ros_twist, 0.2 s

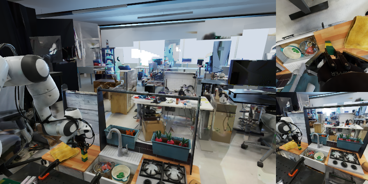R 566 177 187, 13 -3 -99, 20 98 0, 29. Camera -38 -477 840, 90 36 -26, 37 -93 0

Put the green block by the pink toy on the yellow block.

twist: {linear: {x: 0.005, y: -0.001, z: -0.004}, angular: {x: 0.01, y: -0.01, z: 0.02}}
gripper: {position: 0.068}
